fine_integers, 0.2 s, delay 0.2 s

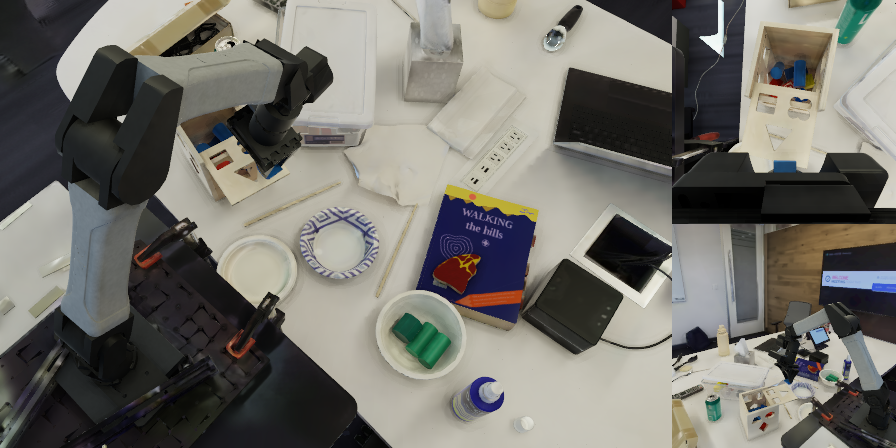R 387 56 175, -5 40 -91, 99 -8 -9, 26. Camera 86 -343 932, 34 29 -89, 65 -76 0
38725,5585,17463,-20618,-18611,-3337,2574

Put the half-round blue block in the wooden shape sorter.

38704,17901,18092,-22199,-17979,-2219,1535
